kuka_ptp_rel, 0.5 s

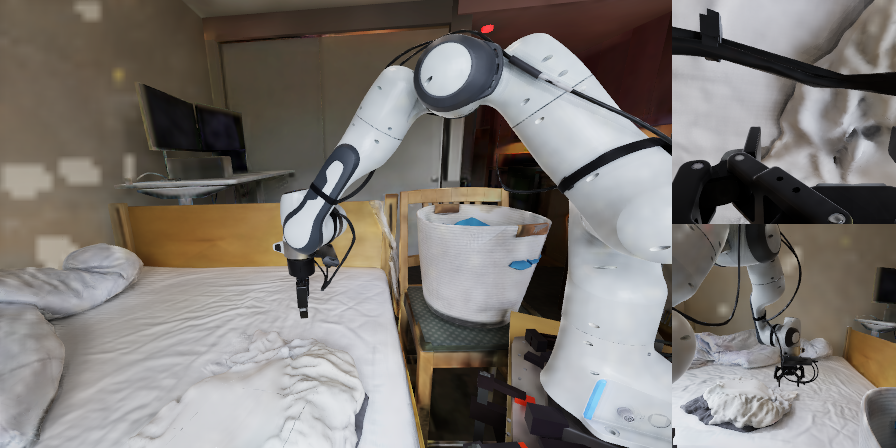R joints 6 35 -2 -110 1 146 -36, 620 37 132, -1 -1 -100, -62 78 0, 89. Camera 142 568 558, 54 -81 -24, -83 -55 -4

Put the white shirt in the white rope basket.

PTP_REL {A1 -0.35, A2 8.66, A3 0.32, A4 3.42, A5 0.08, A6 5.22, A7 -0.04}
